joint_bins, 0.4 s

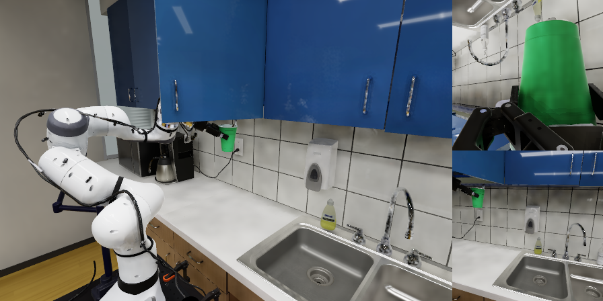R joints -55 -60 69 -124 -3 130 66, 531 154 482, 58 -68 -44, 76 65 0, 74. Camera -239 -634 675, 67 70 -23, 72 -69 0

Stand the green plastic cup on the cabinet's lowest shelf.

122 139 120 179 126 91 112 101
